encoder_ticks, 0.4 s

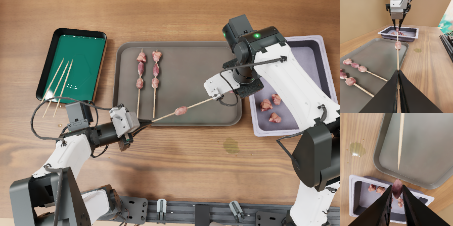R joints 27 118 102 -72 0 -95, 361 -70 117, 2 1 -100, 85 52 2, 21. L joints 21 78 22 -16 69 71, 236 171 102, 43 -84 -33, -89 -46 0, 3. Camera 32 53 880, 29 7 -95, 11 -99 -4
2352,3393,3206,1225,2053,968,21,2287,2938,2299,1861,2831,2861,3

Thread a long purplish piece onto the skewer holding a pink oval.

2361,3394,3208,1218,2055,972,10,2287,2938,2299,1861,2831,2861,0
